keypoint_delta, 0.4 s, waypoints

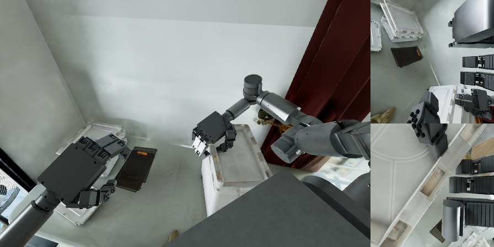R 109 574 482, 12 99 -7, 99 -11 9, 21, tips -62 -73 131, -64 -104 128, -33 -103 110, -6 -90 64. L -203 431 301, 22 89 40, 15 -43 89, 59, tips -58 77 133, -67 142 127, -47 171 130, -11 105 32. Base. Head -30 41. Camera 931, 0 65 76, 100 0 0

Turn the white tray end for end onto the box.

R500504500520497502478501498t501499500i499499501m500499502r500500500 L501500500499497504498501496t500500500i501499500m501499500r500500500 B500500500
